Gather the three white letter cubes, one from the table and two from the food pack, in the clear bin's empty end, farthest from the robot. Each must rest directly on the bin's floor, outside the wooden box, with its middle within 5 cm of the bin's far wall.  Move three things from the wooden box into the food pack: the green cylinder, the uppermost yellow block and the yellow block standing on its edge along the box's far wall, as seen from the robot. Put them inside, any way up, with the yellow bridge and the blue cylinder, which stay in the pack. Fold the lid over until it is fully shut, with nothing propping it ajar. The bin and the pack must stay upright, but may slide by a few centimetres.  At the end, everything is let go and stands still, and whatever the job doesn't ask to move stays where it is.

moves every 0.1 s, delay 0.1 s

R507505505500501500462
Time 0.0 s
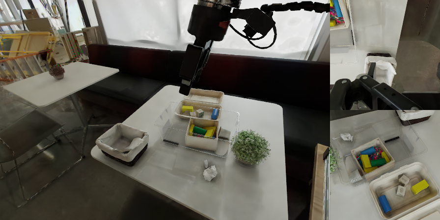C534 R509543337474597502460491409087e634456289

R513511510499502499462
R528521518499503499464
R541528525499504499474
R555535530499504499484
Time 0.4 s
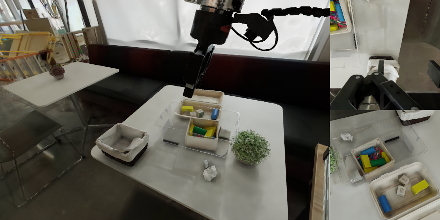C534 R512547339476597501458491410061e635456289

R564538531499505499494
R569539531499505500500
R570539530499505500500
R570540529499504500500
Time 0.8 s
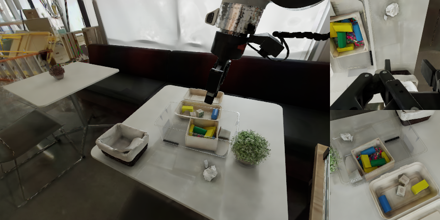C534 R529559349479598499452489413049e638457289

R570541529499504500500
R569542529500504500500
R568543530500504500500
R566544529500504500500
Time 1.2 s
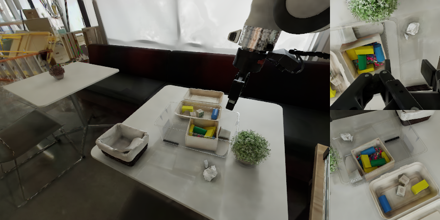C534 R549572359481598497447487416049e641457288

R565545529500504499500
R563548529500504499500
R562550530500504498500
R560554530499504498500
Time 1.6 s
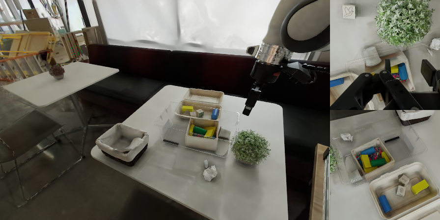C534 R568585367481598496442486420049e640457291

R559556530499503497500
R552556527499503497500
R545556524499503498500
R534552519
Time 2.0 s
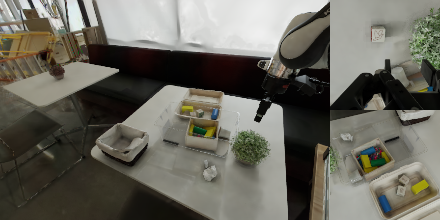C534 R585601374482598495438485423049e633456302

R525548517500501498500
R515540514
R509534512501499497500
R505525508501499497500
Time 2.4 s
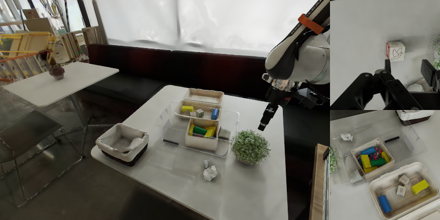C534 R592614377482598494436483425049e621458314

R503518505
R501510504
R500505504
R499501504
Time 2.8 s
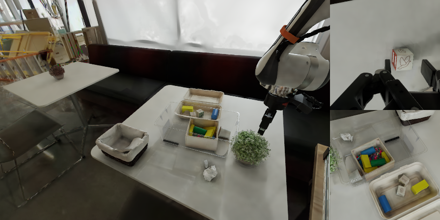C534 R593620377484598493436484425049e612460319

R499500504
R499499504
R499499503
R499500503
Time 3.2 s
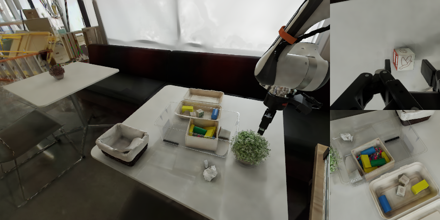C534 R593620378484599494436485425049e612460320

hold
hold
hold
hold
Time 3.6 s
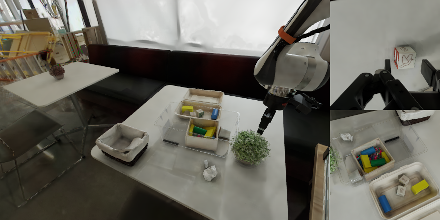C534 R593620378484599495436485424049e611460320

hold
R499504501
R497508501
R496513502500499500500
R496518503
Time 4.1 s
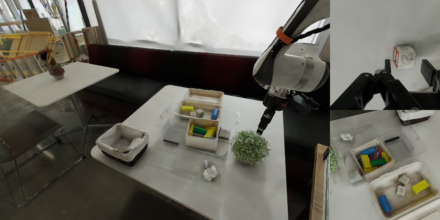C534 R592621378483598495436485424049e610461321

R497520503500498499500
R499520503
R501516503
R502513503
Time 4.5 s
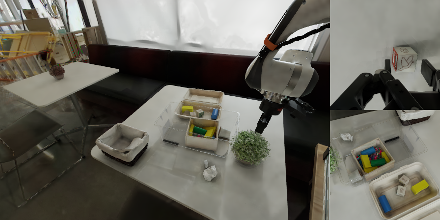C534 R590626378484599495437486423049e603464324

R502509503
R501506503
R502503502
R502501501
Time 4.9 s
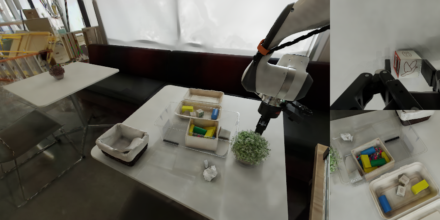C534 R590629378485599495438486423049e600466327

R503500501
R503499500
R503499501500500501460
R502499501500500501460
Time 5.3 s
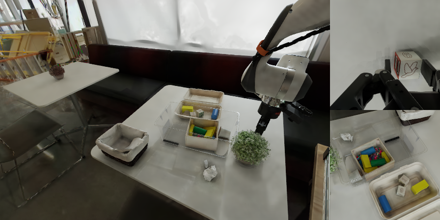C534 R590629378485599495438486423048e599466327

R502499501500500501460
R502498501500500501463
R502498501500500501469
R502498500500500501469
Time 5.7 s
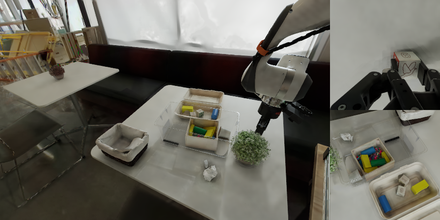C534 R590629378484599495438486423032e600466327

R502498500500500501469
hold
R499499498
R498499498
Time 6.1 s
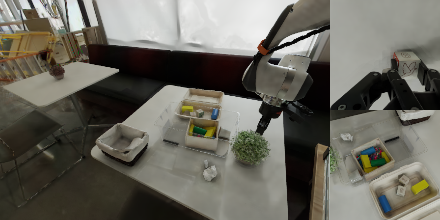C534 R591629378484599495438486423032e600466328

R498499498
R498499498
R498499498
R498499498
R498499498
R499499498
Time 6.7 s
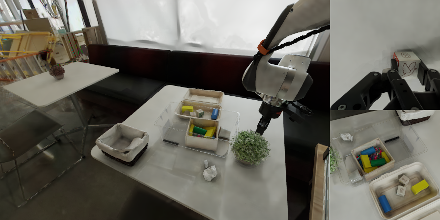C534 R591629378484599495438486423032e600466328

R499499498
hold
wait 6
R502489499
R504478497
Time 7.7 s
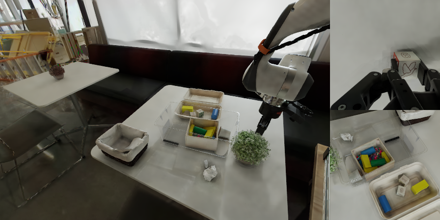C534 R591629378483598495438486423032e602465327

R504466498
R502457498
R497449498500501500490
R493444497
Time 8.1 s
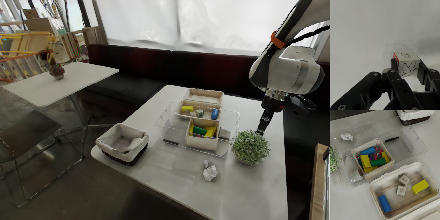C534 R592621379485599495439487422032e610461321

R485437499501501501490
R480431502502501501490
R469432509503500499490
R460436514505499497490
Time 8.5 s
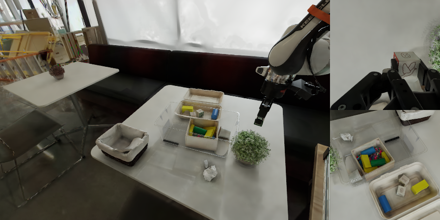C534 R587604379485599495441487420032e627457309

R447452520506498495490
R438469525506497493490
R431490528506496491490
R426506531506495490490
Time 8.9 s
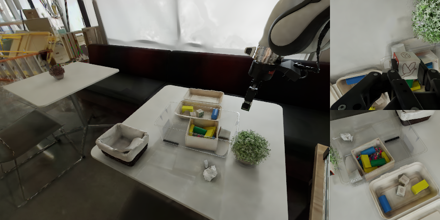C534 R570588383484599501444492418032e632456301

R422522534506495489490
R419532538506496489490
R418540541508496489490
R417544542508496490490
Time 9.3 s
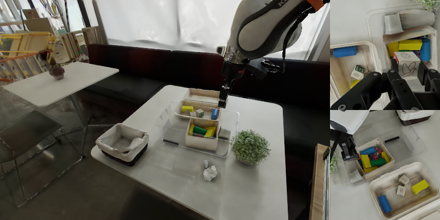C534 R548588389490599506449499414032e617458310

R417547540509496491490
R417548538509496492490
R420551537509496493490
R421554535509496493490
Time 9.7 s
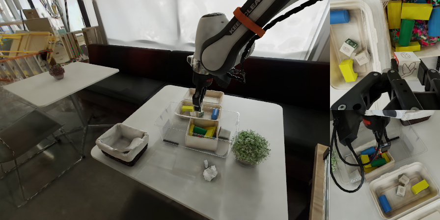C534 R526597397495599512454508412032e596465320

R430558533509496494490
R437561531508497494490
R455563527507498495490
R468563524505499496490
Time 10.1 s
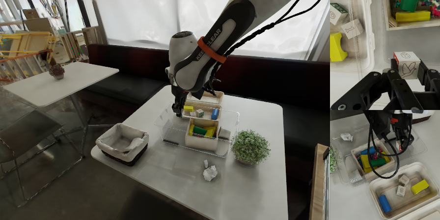C534 R507609403498599517458515410032e580477326

R481556519504499497490
R489548516504500498490
R493537512503500499490
R495530510
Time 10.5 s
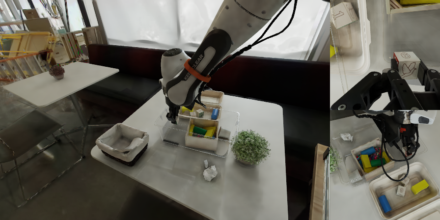C534 R503621407500598519460517410032e571487331

R497522507
R498518504
R498516502
R498516501
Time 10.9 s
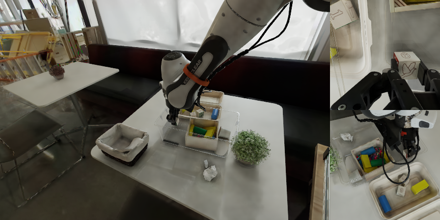C534 R503624409500598520460518410032e570489332

R498516501
R498516501
R498516501
R498516501
R498515501
R498511502
R498505503
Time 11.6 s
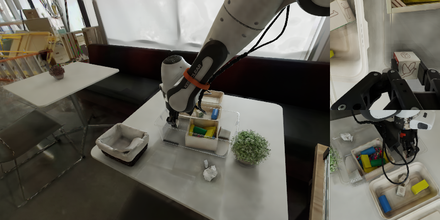C534 R503627408501598520460519410032e569491332

R498501503
hold
hold
hold
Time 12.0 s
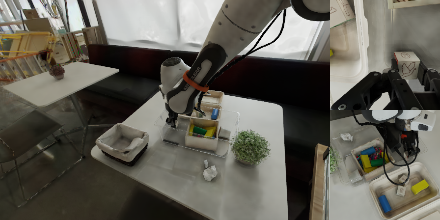C534 R502628409501598521460520411031e569492333

R501499499
R501499499
R501499499
R501499499
R501499499
R501499499
R501499499
R501499499500500500514
R501499499500500500509
R501499499500500500509
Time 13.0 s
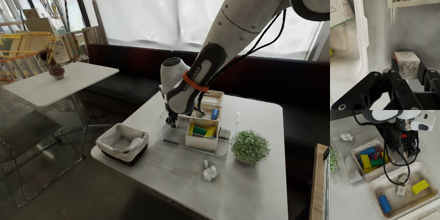C534 R502628409501598521460520411033e569492333

R501499499
R501499499
R501499499
R501499499
R501499499
R501499499
R501499499
R501499499
R503489495
R505478491
R505460487500500499506
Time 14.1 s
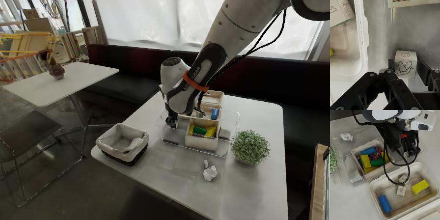C534 R502627409500598521460520411039e569491332

R505444484500500499506
R506429482499497499505
R509421483498494499500
R525425495496485500500
